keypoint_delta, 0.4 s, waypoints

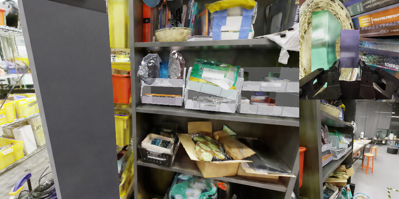R 155 -196 875, 33 59 74, 42 -79 45, 32. Camera -96, 0 26 96, 100 0 0

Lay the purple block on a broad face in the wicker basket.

R501480503479532468501516496
